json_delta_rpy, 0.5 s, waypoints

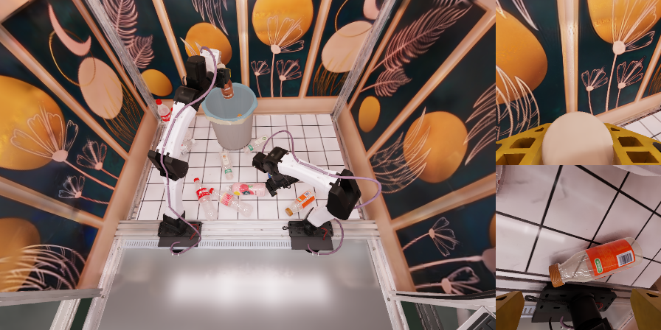R 152 -180 148, 4 -30 -95, 43 -86 28, 79. L 549 81 463, 90 -39 -19, -39 -92 2, 34. Camera -211 -42 954, 51 3 -86, 0 -100 -3

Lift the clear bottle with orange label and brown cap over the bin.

{"right": {"position": {"x": -1.4, "y": -55.1, "z": -9.2}, "rotation": {"roll": 11.2, "pitch": 3.4, "yaw": -38.9}, "grip": 0.82}, "left": {"position": {"x": 7.5, "y": 3.2, "z": -4.6}, "rotation": {"roll": 0.0, "pitch": -0.3, "yaw": 1.4}, "grip": 0.30}}
